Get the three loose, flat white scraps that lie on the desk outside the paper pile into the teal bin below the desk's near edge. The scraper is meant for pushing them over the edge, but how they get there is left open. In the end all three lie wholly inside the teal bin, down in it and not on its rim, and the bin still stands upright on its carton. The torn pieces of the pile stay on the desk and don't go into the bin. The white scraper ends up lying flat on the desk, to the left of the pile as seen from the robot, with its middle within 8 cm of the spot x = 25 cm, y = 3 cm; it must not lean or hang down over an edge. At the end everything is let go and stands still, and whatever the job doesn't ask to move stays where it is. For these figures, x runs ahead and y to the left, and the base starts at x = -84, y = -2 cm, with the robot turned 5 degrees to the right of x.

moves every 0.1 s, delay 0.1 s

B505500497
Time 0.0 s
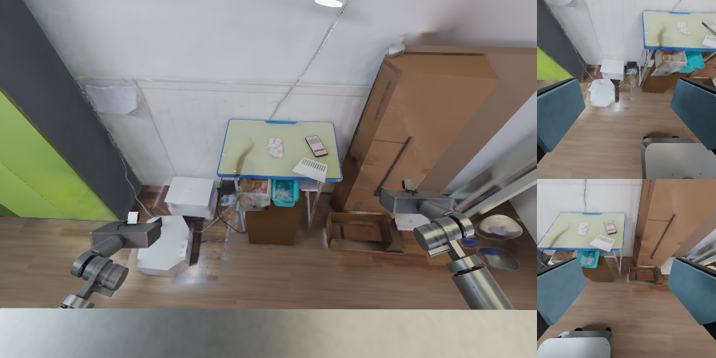C552 R600662371500565576600501499082e605627253 L400681353499569572600501500082e396630237 E500552

L500498501 B510499493
L500497501 B515499491
B518499490
B519498489
B519498488
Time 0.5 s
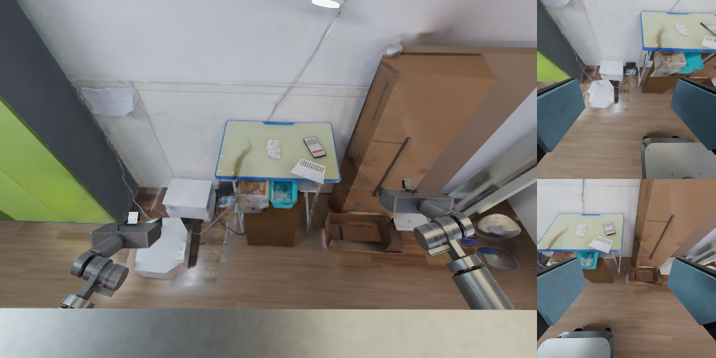C552 R600662371500565576600501499082e605627253 L400681353499569572600501500082e396630237 E500552

B519497488
B519497488
B519498488
B519498488
B519498488
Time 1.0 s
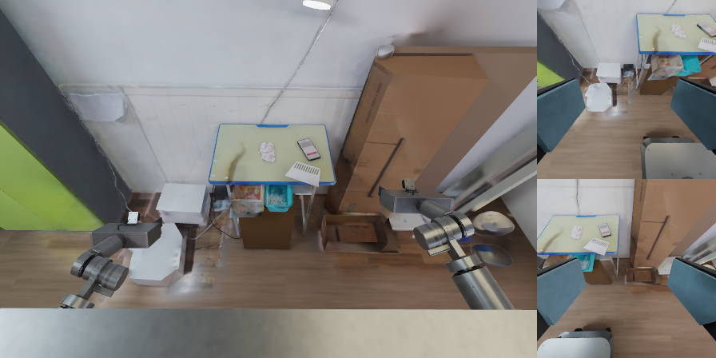C552 R600662371500565576600501499082e605627253 L400681353499569573600501500082e396630237 E500552

B519498488
B519498488
B519498488
B519497488
B519497488
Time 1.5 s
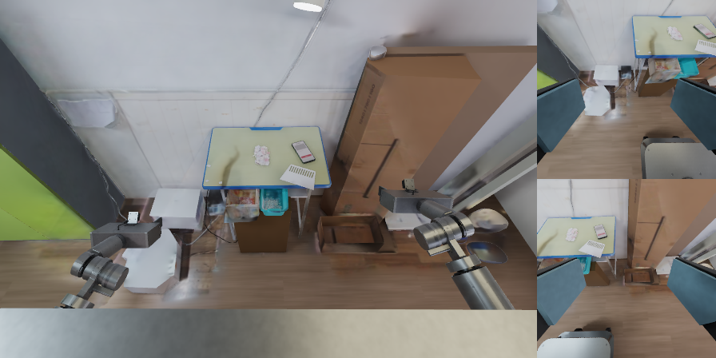C552 R600662371500565576600501499082e605627253 L400680353499569573600501500082e396630237 E500552

B519497489
B519498489
B519498488
B519498488
B519498488
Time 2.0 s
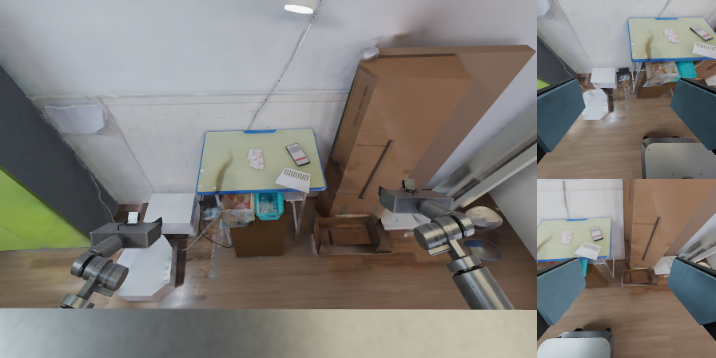C552 R600662371500565576600501499082e605627253 L400680353499569573600501500082e396630236 E500552

B519498488
B519498489
B519498488
B519498488
B520498488
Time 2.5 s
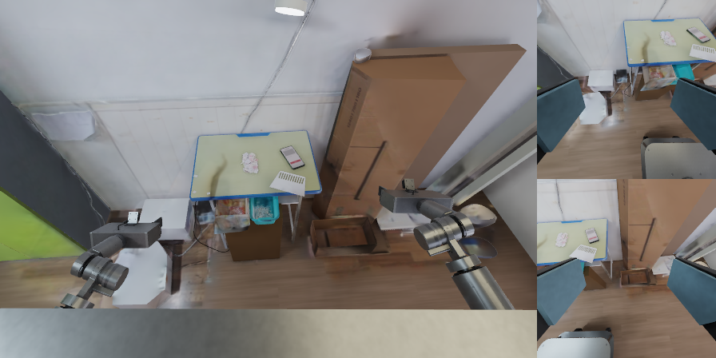C552 R600662371500565576600501499082e605627253 L400680353499569573600501500082e396630237 E500552

B520497488
B520497488
B519497488
B519498488
B519498489
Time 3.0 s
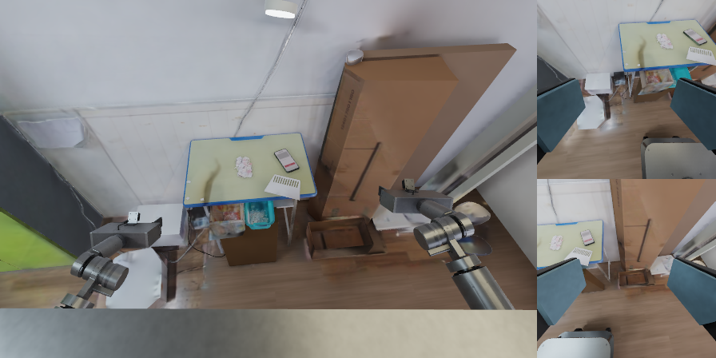C552 R600662371500565576600501499082e605627253 L400680353499569573600501500082e396630237 E500552

B519498488
B519498488
B519498488
B519498488
B519498488
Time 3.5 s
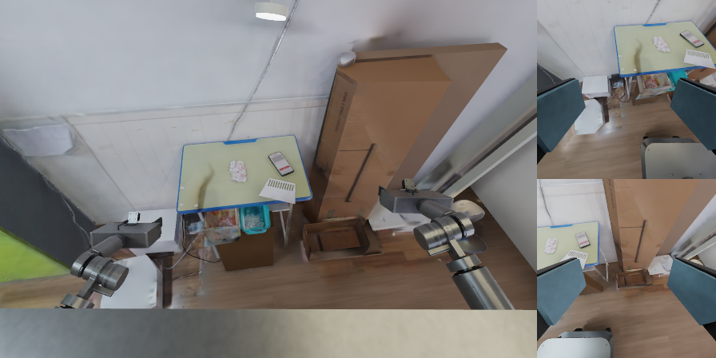C552 R600662371500565576600501499082e605627253 L400680353499569573600501500082e396630237 E500552

B519498488
B519498489
B519498489
B519498488
B519498488
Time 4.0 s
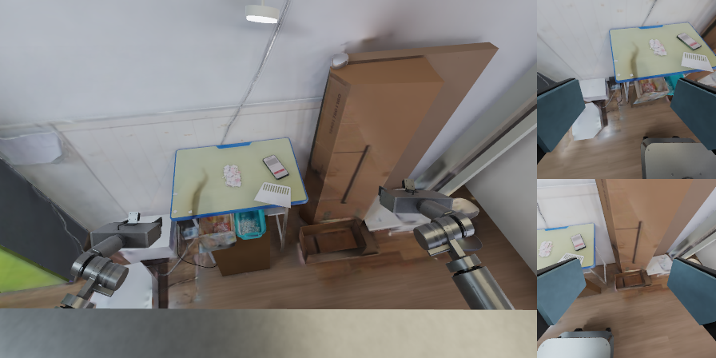C552 R600662371500565576600501499082e605627253 L400680353499569573600501500082e396630237 E500552

B519497488
B520497488
B520498488
B520498488
B519498488
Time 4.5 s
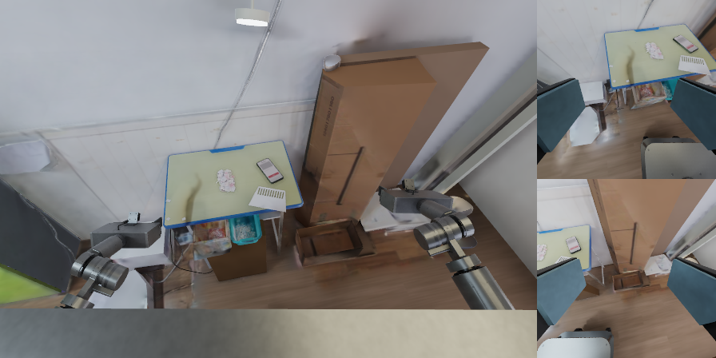C552 R600662371500565576600501499082e605627253 L400680353499569573600501500082e396630237 E500552

B519498488
B519498489
B519498489
B519498489
B519498488
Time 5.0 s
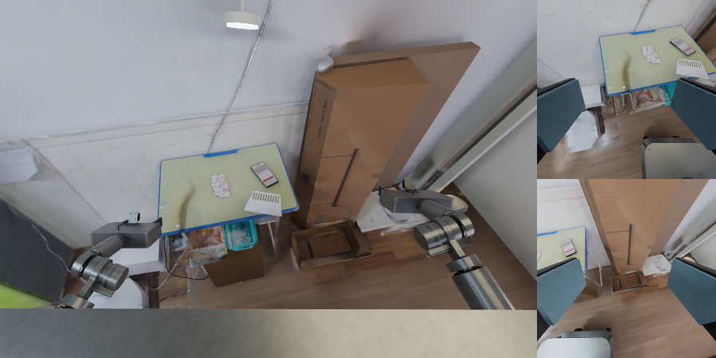C552 R600662371500565576600501499082e605627253 L400680353499569573600501500082e396630237 E500552

B519498488
B519498488
B519498488
B520498488
B520498488
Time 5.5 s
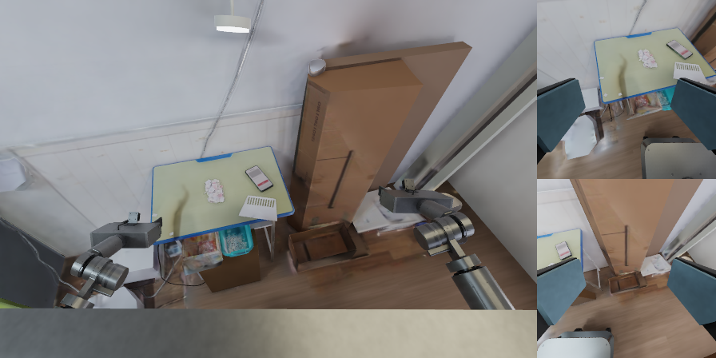C552 R600662371500565576600501499082e605627253 L400680353499569573600501500082e396630237 E500552

B520498488
B519498488
B519498488
B519498488
B519498488
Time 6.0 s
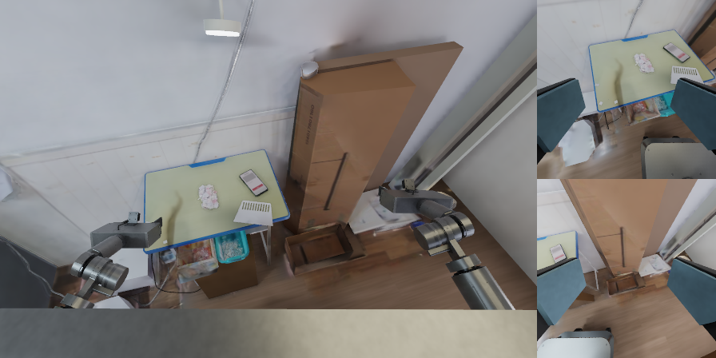C552 R600662371500565576600501499082e605627253 L400680353499569573600501500082e396630237 E500552

B519498488
B519498489
B519498488
B519498489
B520498488
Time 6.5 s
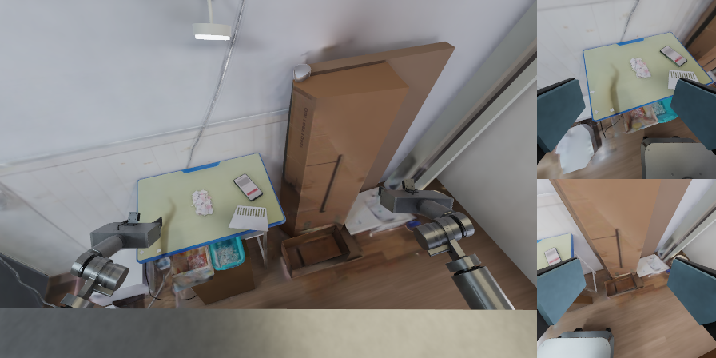C552 R600662371500565576600501499082e605627253 L400680353499569573600501500082e396630237 E500552

B520498488
B520498488
B519498488
B519498488
B519498488
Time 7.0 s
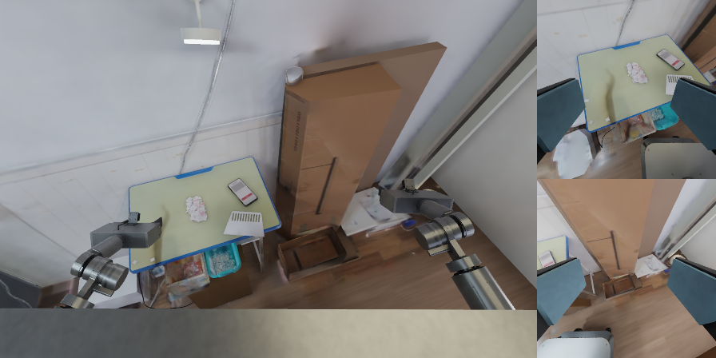C552 R600662371500565576600501499082e605627253 L400680353499569573600501500082e396630237 E500552

B519498488
B519498488
B519498488
B519498488
B519498489
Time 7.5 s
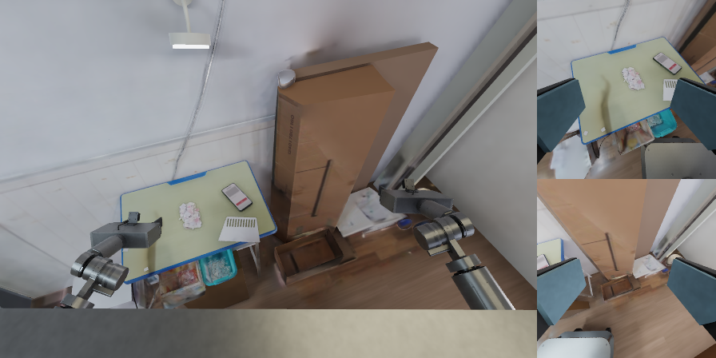C552 R600662371500565576600501499082e605627253 L400680353499569573600501500082e396630237 E500552

B520498489
B520498488
B520498488
B519498488
B519498488
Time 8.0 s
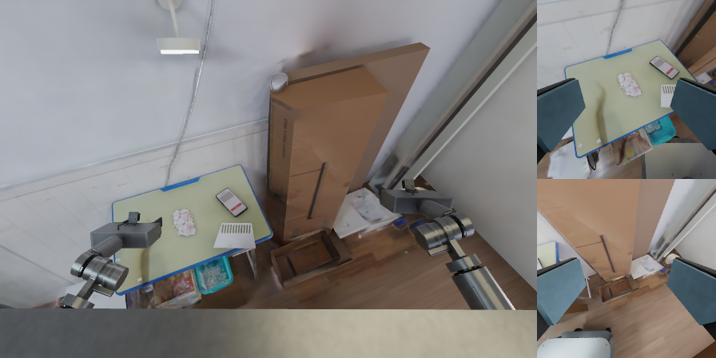C552 R600662371500565576600501499082e605627253 L400680353499569573600501500082e396630236 E500552

B519498489
B519498488
B519498488
B519498488
B519498488
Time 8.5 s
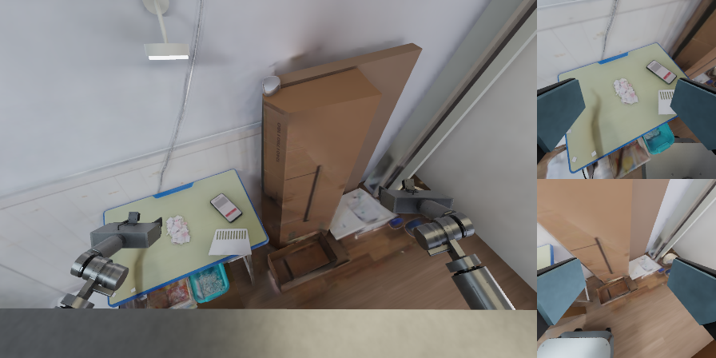C552 R600662371500565576600501499082e605627253 L400680353499569573600501500082e396630236 E500552

B520498488
B515498492
B510499495
hold
hold
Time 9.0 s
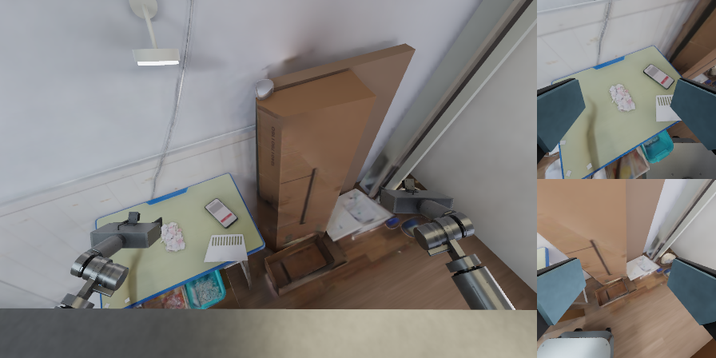C552 R600662371500565576600501499082e605627253 L400680353499569573600501500082e396630236 E500552

hold
hold
L499504500499501500500e498500503
L496514501495502502500e494499510
L490526502491503503500e488498519
L481533502487504504500e482495527
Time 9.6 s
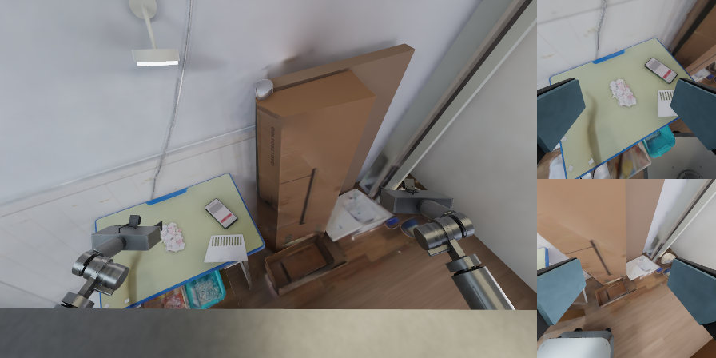C552 R600662371500565576600501499082e605627253 L399685351499572569600501500082e395630237 E500552

L470539500483505506500e477492534
L460538498481504506500e474488539
L448534493480502505500e471484541
L439526489479500504500e470479542
L433515485479497503500e469474542
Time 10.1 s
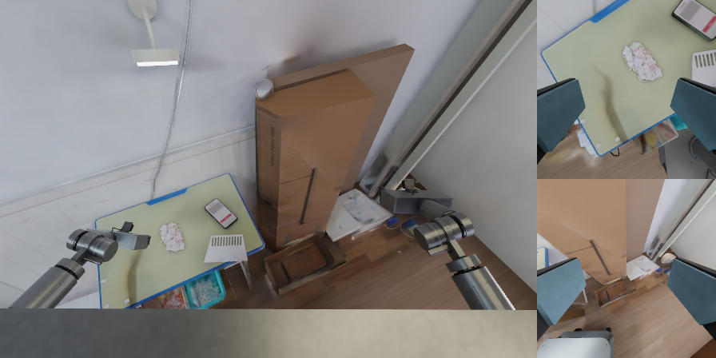C552 R600662371500565576600501499082e605627253 L379706348496592539599508490082e382624258 E500552

L433504483481495501500e470471539
L436495480483493499500e472469534
L444487480486492498500e475469529
L454483481489492497500e478471523
L465483484492492496500e482474519
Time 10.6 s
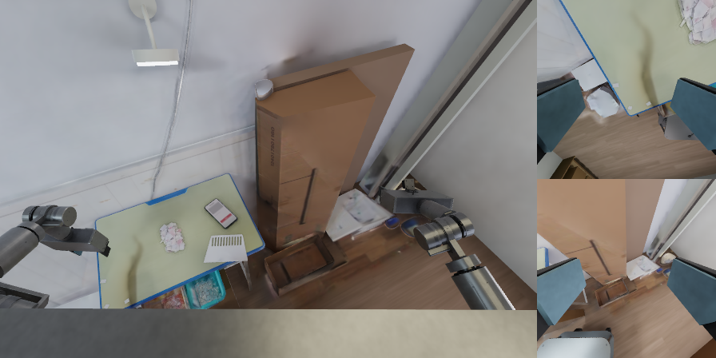C552 R600662371500565576600501499082e605627253 L347706337495600506600505499082e368610276 E500552

L475485489494493496500e487480514
L486490494497496497500e493487509
L495495499e497496502
hold
hold
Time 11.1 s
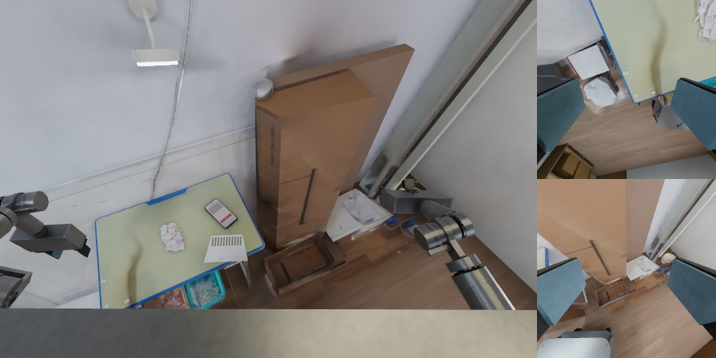C552 R600662371500565576600501499082e605627253 L337700333500600500600500507082e362602282 E500552

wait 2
L500504501500500500495
L499509502500500500495
L499510502500500500493
L499509503500500500494
L500510503500500500492
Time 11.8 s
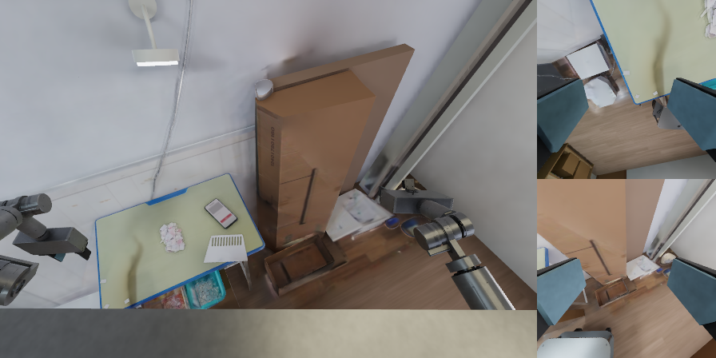C552 R600662371500565576600501499082e605628254 L337704333500600499600500507075e365600286 E500552

L499512503500500500494
Re502516505 L499510503499500500493e497518497
L499513502500500500494e495524492
R500498500 L498513502501500500492
R500496499 L498512502500500500494
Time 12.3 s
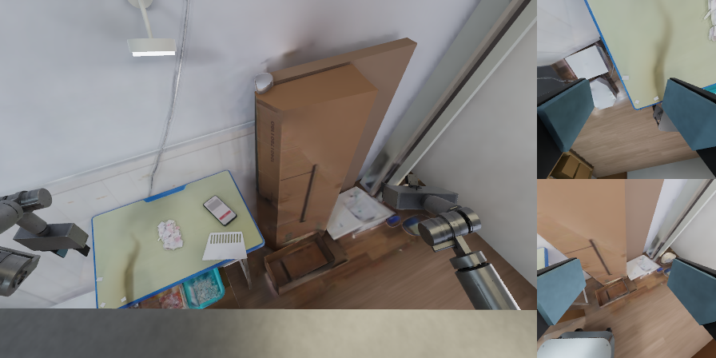C552 R600656371500565576600502498082e605627255 L337702335500600499600500506064e365597289 E500552

R500495500 L499512502500500500493
R500494500 L499512502500500500494
R500494499 L498510502499500500492e497518498
R500495500 L499513502500500500494e497522495
R500496500 L498513502501500500492
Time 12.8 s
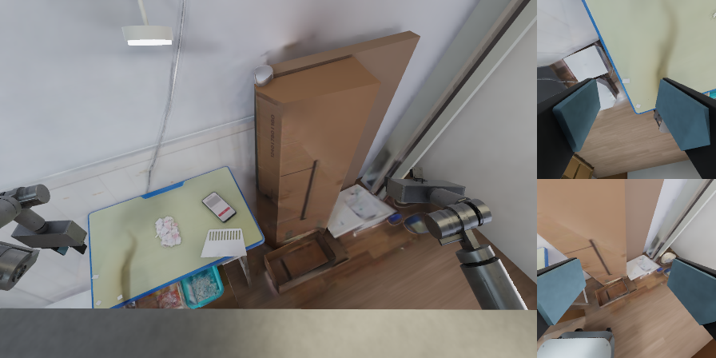C552 R600649371500565576600502498082e606626257 L337700336500600499600500506053e365595291 E500552

R500494500 L498513502500500500494
R500494499 L499513502500500500493
R500494500 L499513501500500500494
R500494499 L499511502499500500492e498516498
R500494500 L499513502500500500494e497520496
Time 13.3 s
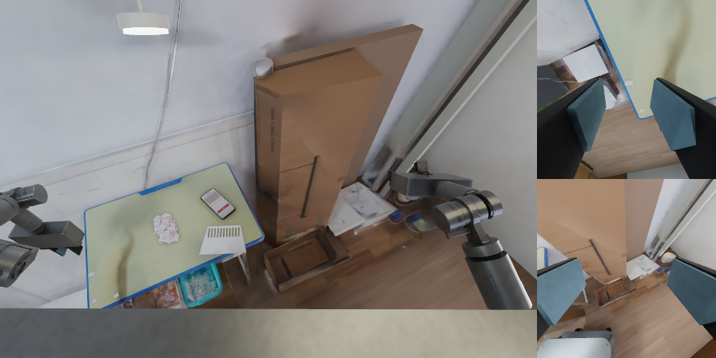C552 R600641371500565576600502498082e607625261 L335699336500600499600500506041e365594292 E500552

R500495500 L499514501500500500494
R500494499 L499513501
R500494499 L499513502
R499494500 L499513502
R500494500 L499513501
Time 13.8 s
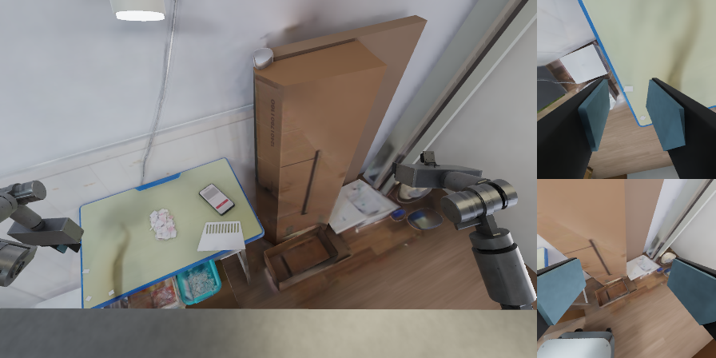C552 R600633371500565576600502498082e607623265 L335698337500600498600500506034e365593292 E500552

R500494499 L499513501
R500494499 L499508501
R500494500 L500507501
R500494499 L500508501
R500495500 L499509501
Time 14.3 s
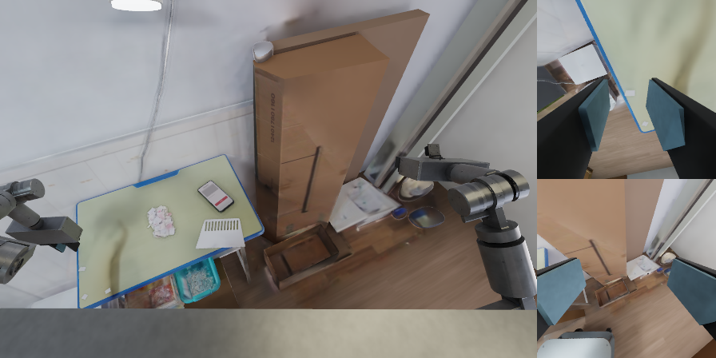C552 R600627371500565576600502498082e607622269 L335697337500600498600500506034e365592293 E500552

R500496500 L499508501
R500497500e500501504 L500508501
R500497499 L500507500
R500497500 L498506500
R500497500 L499505500
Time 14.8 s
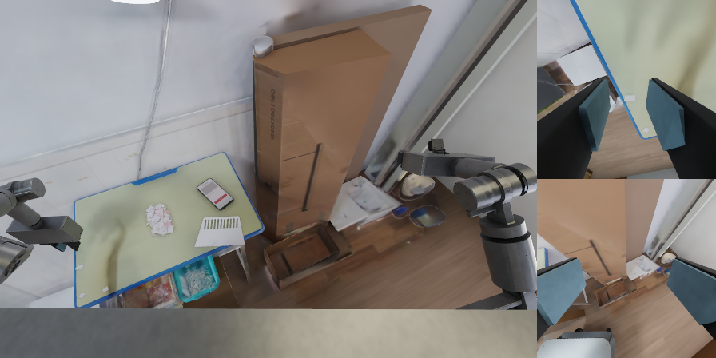C552 R600623371500565576600502498082e608621271 L335697338500600499600500506034e365591294 E500552

R500498500 L500506501
R500497499 L499505500
R500498500 L499506500
R500498500 L500505500
R500498500 L500504500
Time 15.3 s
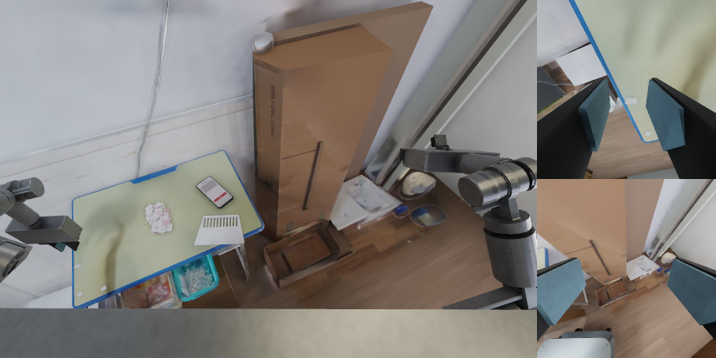C552 R600620371500565576600502499082e608619274 L334696338500600498600500506034e364590294 E500552

R500497500 L500502500
R500498500 L500503501
L499503501
L499504500
L500503500
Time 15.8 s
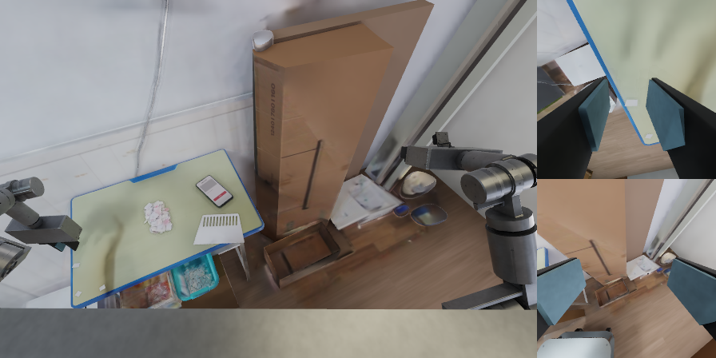C552 R600618371500565576600502499082e608619275 L334696338500600498600500506034e364590294 E500552

L500503500
L500504500
L500504500
L500503500
L500503500
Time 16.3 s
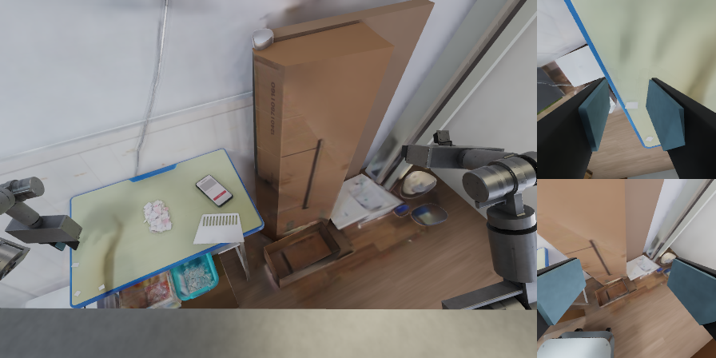C552 R600617371500565576600502499082e608618276 L334696338500600499600500506034e364590294 E500552

L499503500
L499502501
hold
hold
hold
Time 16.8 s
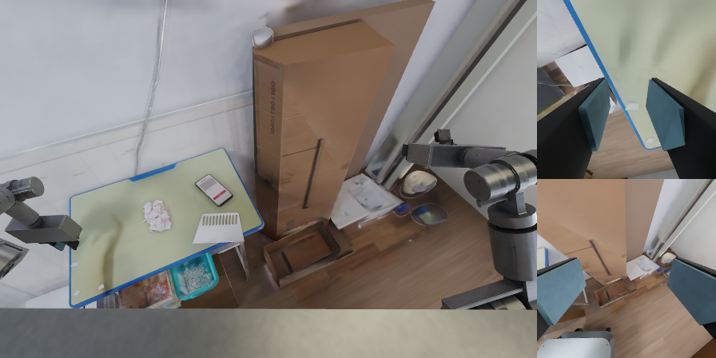C552 R600616371500565576600502499082e608618277 L334696338500600499600500506034e364590294 E500552

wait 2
L499502499e498503497
L499507496500499500500e495508491
L498511491500499501500e489513482
L498514486e485518473
L501515482e482520466
L505514479e480519463
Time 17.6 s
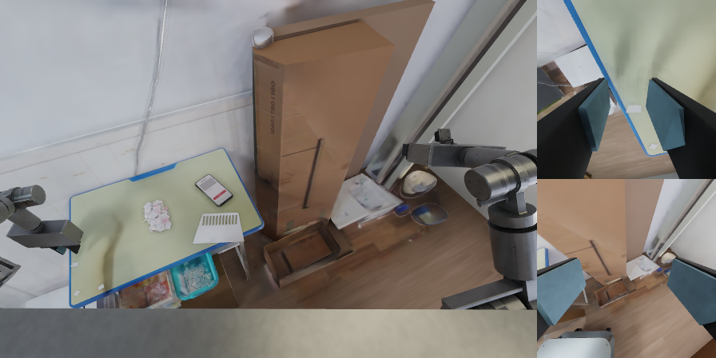C552 R600616371500565576600502499082e608618277 L334699336499600500600501507034e361593290 E500552

L507512477e482514467
L507509480499501499500e486509474
L505506486e493505485
L502503495e496502493
hold
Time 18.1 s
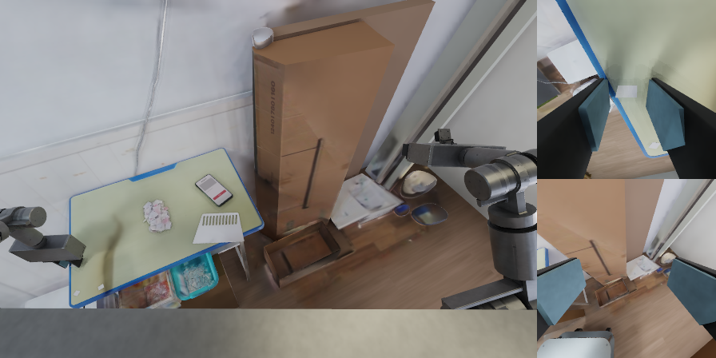C552 R600616371500565576600502499082e608618277 L337705327500600499600500506034e354599276 E500552

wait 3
L500501499
L500502499
L499503499
L499503499
L500503500
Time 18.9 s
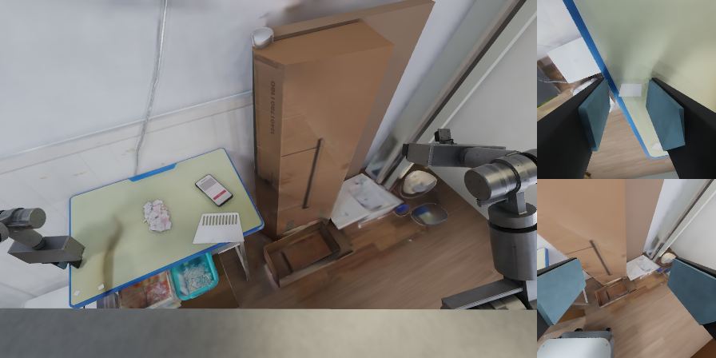C552 R600616371500565576600502499082e608618277 L336705326500600499600500507034e354600276 E500552

L500502500
L500502500
L500502500
L501502500
L500502500
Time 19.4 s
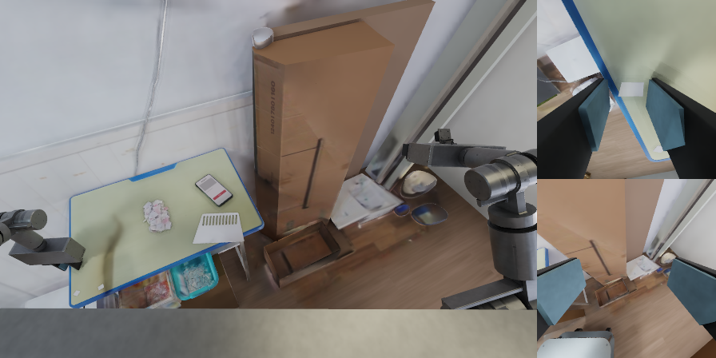C552 R600616371500565576600502499082e608618277 L336707325500600498600500507034e355600276 E500552

L500500500
L500500500
hold
hold
L500500500500500500495
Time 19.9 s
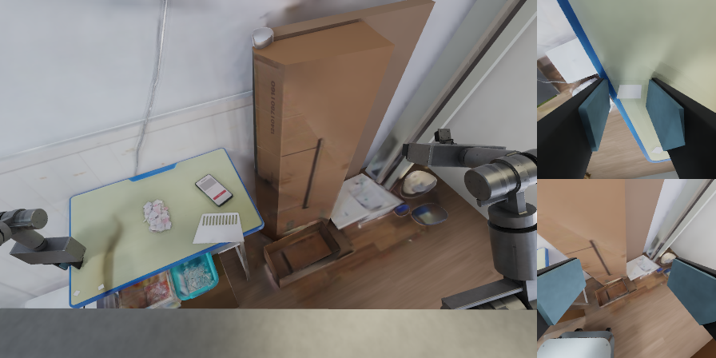C552 R600616371500565576600502499082e608618277 L337707326500600499600500507034e355600276 E500552

L500500500500500500495
L500501500500500500494
L500501500500500500494
L500500500500500500494
L500500500500500500494
